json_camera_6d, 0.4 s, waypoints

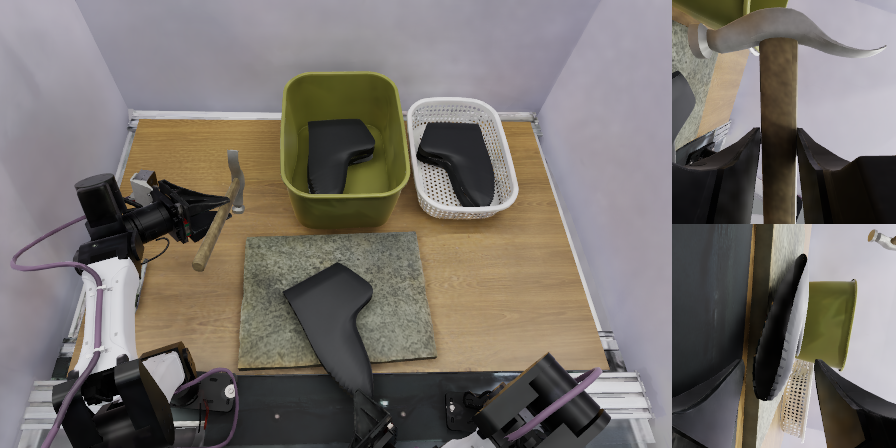R 39 331 834, -68 -50 53, -10 -66 -74, 56. L -206 -32 814, 71 -40 57, 6 -78 -63, 28. Camera 940, 2 -52 -85
{"right": {"position": [0.039, 0.331, 0.834], "rotation": [-0.722, 0.563, -0.402, -0.101, -0.661, -0.744], "gripper": 0.056}, "left": {"position": [-0.206, -0.032, 0.814], "rotation": [-0.698, -0.485, 0.527, 0.064, -0.776, -0.628], "gripper": 0.028}}

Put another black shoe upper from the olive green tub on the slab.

{"right": {"position": [0.044, 0.328, 0.839], "rotation": [-0.725, 0.584, -0.366, -0.121, -0.630, -0.767], "gripper": 0.056}, "left": {"position": [-0.207, -0.032, 0.814], "rotation": [-0.698, -0.485, 0.527, 0.064, -0.776, -0.628], "gripper": 0.000}}
